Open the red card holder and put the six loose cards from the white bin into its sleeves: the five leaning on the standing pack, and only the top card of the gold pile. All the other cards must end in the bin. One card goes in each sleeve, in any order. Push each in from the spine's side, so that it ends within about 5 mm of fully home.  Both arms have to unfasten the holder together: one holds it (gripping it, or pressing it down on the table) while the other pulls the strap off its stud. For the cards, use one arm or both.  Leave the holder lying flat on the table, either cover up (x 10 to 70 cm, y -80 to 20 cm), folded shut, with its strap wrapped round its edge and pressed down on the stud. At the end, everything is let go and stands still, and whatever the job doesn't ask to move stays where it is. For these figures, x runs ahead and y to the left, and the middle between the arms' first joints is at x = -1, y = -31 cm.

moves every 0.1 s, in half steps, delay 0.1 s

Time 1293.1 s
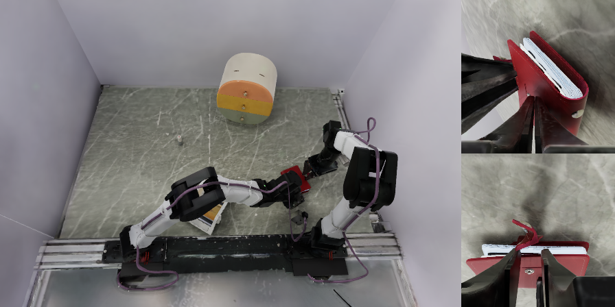C558 R581730367498600500536500407020 L574729359574561529443579479000

R506502499 L498504498
R506500501501500496521 L498504498
R506500503503500496521 L498506498
R505498505502502498515 L498506498
R502496514506502501500 L499504496
R500496514506502501500 L499506496
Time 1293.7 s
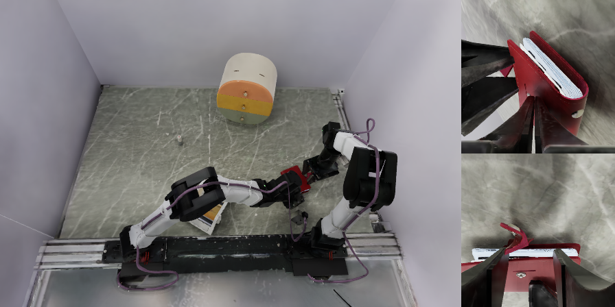C558 R582730365501600497536497407040 L574729359574561529443579479000

R500496514506500501500 L498504498
R500496514506502501500 L498506498
R508490515506500501500 L498506498
R514484518 L499504496
R521478521 L498504498
R525474524 L498506498
R539470526 L498506498
R546472521 L498506498
R546476517 L498506498
R535486511 L499506496
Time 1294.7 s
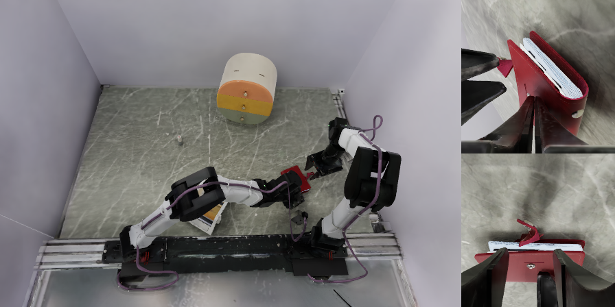C558 R585725369498600501536502407040 L574729359574561529443579479000

R529492506 L499506496
R527494506 L498506498
R531494509 L498506498
R535494511 L498506498
R535494511 L498504498
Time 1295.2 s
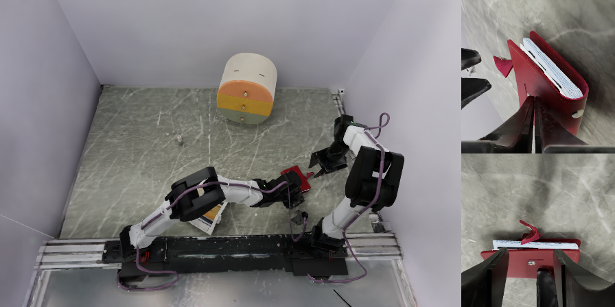C558 R588723370498600501537502407040 L574729359574561529443579479000

R533494509 L498504498
R527496508 L499504496
R523500505 L498504498
R520502505 L498504498
R518504505 L498504498
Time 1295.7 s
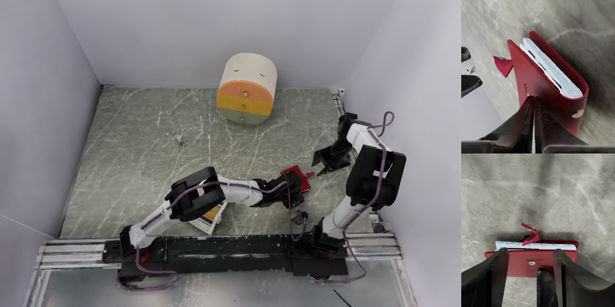C558 R590722370498600501537502407040 L574729359574561529443579479000

R518504505 L498504498
R519502507 L498504498
R518502505 L498504498
R514502502 L498504498
R508502499 L498504498
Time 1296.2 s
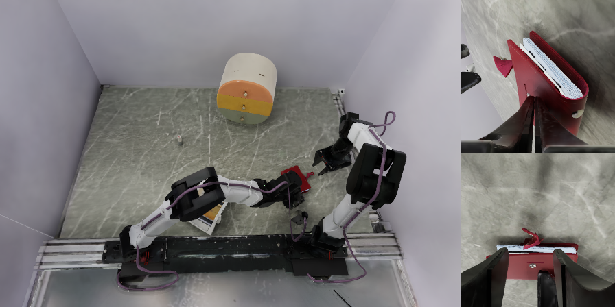C558 R591722371498600501537501407040 L574729359574561529443579479000

R506500499 L498504498
R504500499 L498504498
L498504498
L498504498
L498504498
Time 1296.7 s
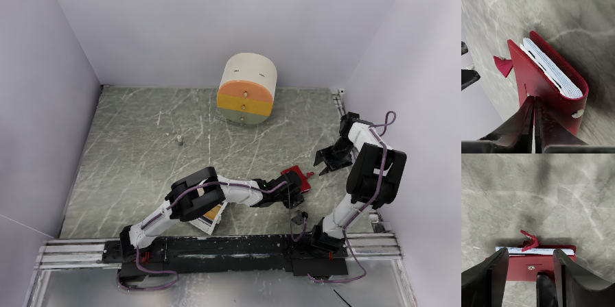C558 R592722371499600500537500407040 L574729359574561529443579479000

L498504498
L498504498
L498504498
R488516496 L498504498
R481526493 L498504498
R475536492 L498504498
R477540491 L498504498
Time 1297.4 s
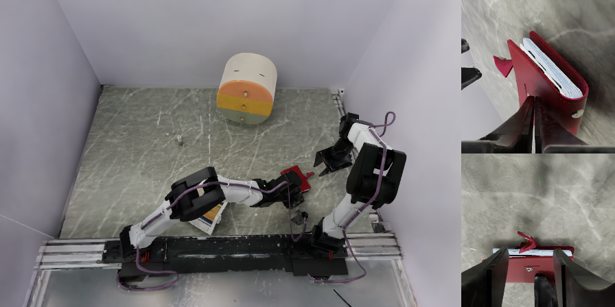C558 R591724369499600498537499407040 L574729359574561529443579479000

R482536499 L498504498
R490534503 L498504498
R492528503 L498504498
R492528501 L498504498
R492528501 L498504498
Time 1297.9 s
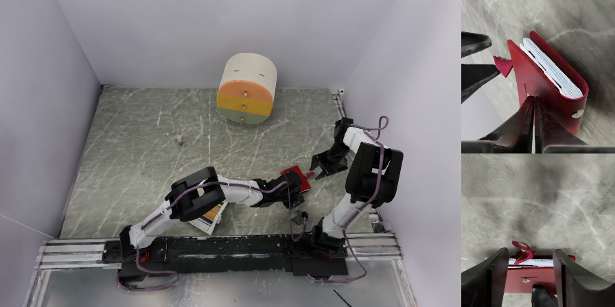C558 R590728369499600499537499407040 L574729359574561529443579479000

R492530501 L498504498
R492530499 L498504498
R492524499 L498504498
R492518499 L498504498
R492514499 L498504498
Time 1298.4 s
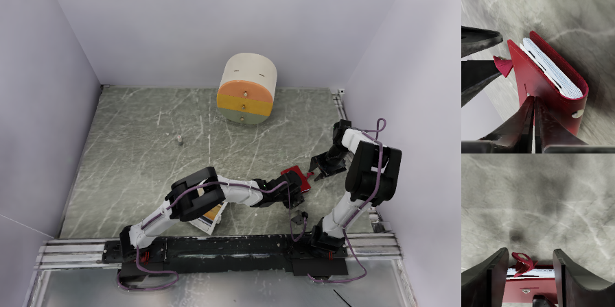C558 R590731369499600499537499407040 L574729359574561529443579479000

R492514499 L498504498
R492510497 L498504498
R496506499 L498504498
L498504498
L498504498
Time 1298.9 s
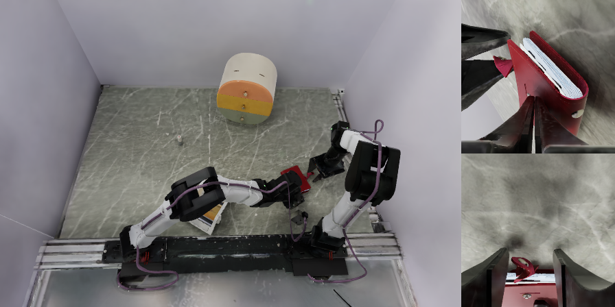C558 R589733369499600499536500407040 L574729359574561529443579479000

L498504498
L498504498
L498504498
L498504498
L498504498
R500500500500500500495 L498504498
R500500500500500500495 L498504498
R500500500500500500495 L498504498
R500500498500500500495 L498504498
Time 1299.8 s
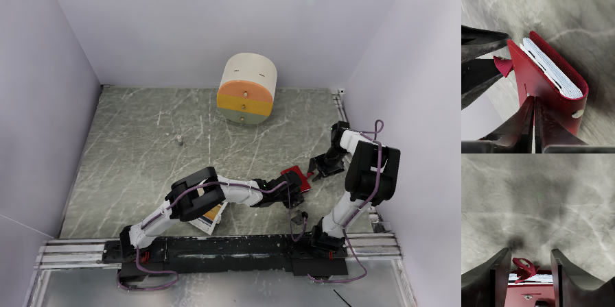C558 R589733369499600500536500407036 L574729359574561529443579479000

R500500500500500500495 L498504498
R500500500500500500495 L498504498
R500498502500500500495 L498504498
R500498502500500500495 L498504498
R500498502500500500495 L498504498
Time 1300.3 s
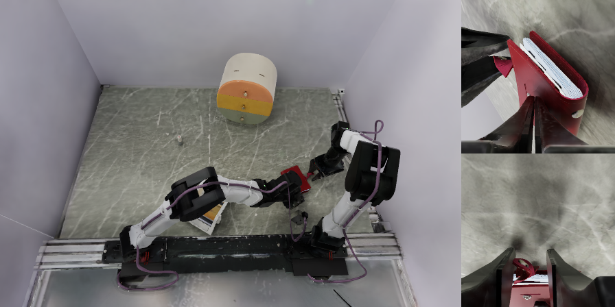C558 R589733369499600499536500407028 L574729359574561529443579479000

R500498502500500500495 L498504498
R500498502500500500495 L498504498
R500498502500500500495 L498504498
R502498502500500500495 L498504498
R502498502500500500495 L498504498
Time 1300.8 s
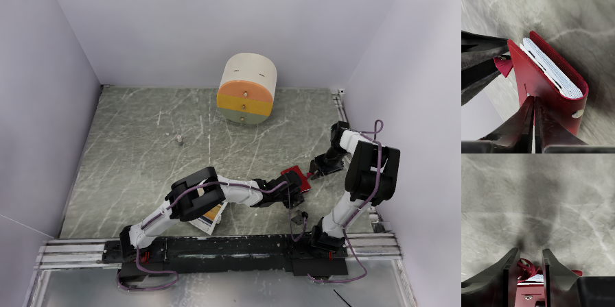C558 R588733369499600500536500407020 L574729359574561529443579479000

R502498500500500500495 L498504498
R502498500500500500495 L498504498
R502498500500500500495 L498504498
R502500500500500500508 L498504498
L498504498
